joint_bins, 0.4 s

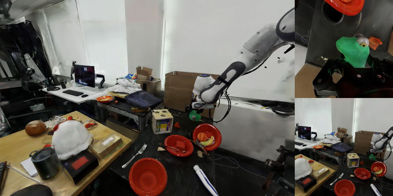R joints -29 58 7 -92 -30 159 44, 654 -257 117, 13 -14 -98, 69 72 -1, 65. Camera 323 524 565, 70 -62 -36, -66 -75 1

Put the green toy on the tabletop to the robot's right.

114 156 136 166 134 115 96 73
